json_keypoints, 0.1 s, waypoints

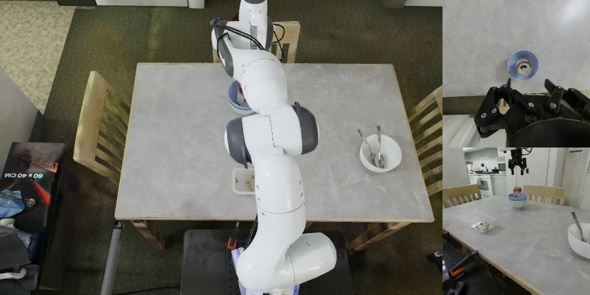R 728 73 244, 0 -1 -100, 8 100 -1, 88. Camera -151 159 1333, 45 1 -89, 1 -100 -1
{"arm": {"points": [727.7, 73.7, 363.5, 723.8, 19.1, 243.9, 732.5, 126.6, 243.2]}}

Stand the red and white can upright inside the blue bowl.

{"done": true}
